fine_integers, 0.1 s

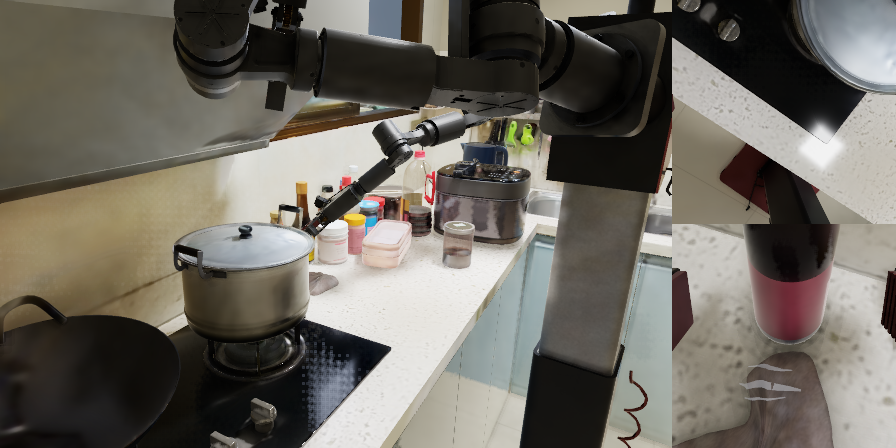R 625 124 82, 68 33 -66, 43 -90 0, 75. L 290 546 481, 24 1 -97, 65 -74 15, 86. Camera -176 1043 529, 56 -77 -31, -81 -59 0
62458,12415,8223,-26327,-5975,-11967,7517,28981,54559,48055,28400,10980,3508,8560

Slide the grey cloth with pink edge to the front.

62305,12512,8227,-26360,-5925,-11875,7708,28972,54577,48056,28405,10982,3521,8560
